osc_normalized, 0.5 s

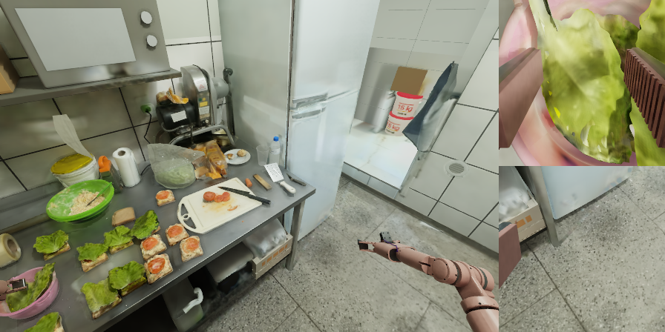R 570 -463 85, 73 -1 -68, 1 -100 2, 81. L 384 767 91, 43 26 -87, 53 -85 0, 48. Base. Camera 54 -1 818, 81 1 -58, 0 -100 -1

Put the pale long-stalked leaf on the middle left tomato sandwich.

[0.000, 0.000, 0.000, 0.000, 0.000, 0.000, -1.00, -0.012, -0.009, 0.306, -0.012, 0.017, 0.002, -0.11, 0.000, 0.000, 0.000]
